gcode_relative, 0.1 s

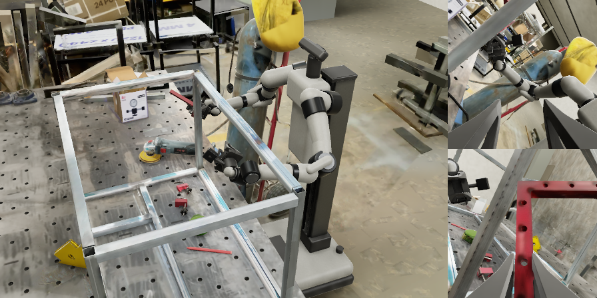R 449 -197 217, 44 85 30, 72 -53 45, 16. L 433 134 234, -15 -98 14, -56 20 80, 40. Camera 933 1493 1217, -28 -77 -56, -94 34 0

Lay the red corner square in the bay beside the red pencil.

T1 G91 G1 X-10.2 Y14.9 Z5.6 A-0.5 B-3.8 C2.3 S0.0
T2 G91 G1 X-6.1 Y-16.9 Z9.5 A-5.2 B0.2 C-1.8 S41.2
